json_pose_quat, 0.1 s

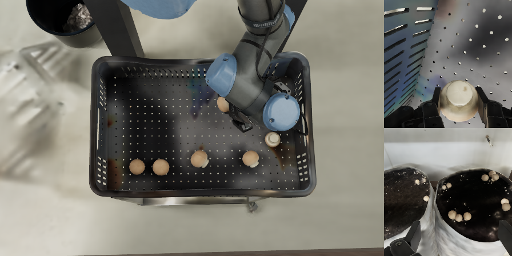R 377 -306 1372, 84 4 -54, 3 -100 -1, 88. L -334 -76 696, 29 30 -91, -85 -34 -39, 42. Camera -626 -3 1892, 19 1 -98, -1 -100 -1
{"right": {"position": [0.377, -0.306, 1.372], "rotation": [0.014, -0.877, -0.012, -0.481], "gripper": 0.088}, "left": {"position": [-0.334, -0.076, 0.696], "rotation": [0.210, -0.818, 0.533, -0.042], "gripper": 0.042}}

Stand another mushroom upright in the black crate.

{"left": {"position": [-0.348, -0.002, 0.683], "rotation": [0.281, -0.744, 0.598, 0.099], "gripper": 0.002}}
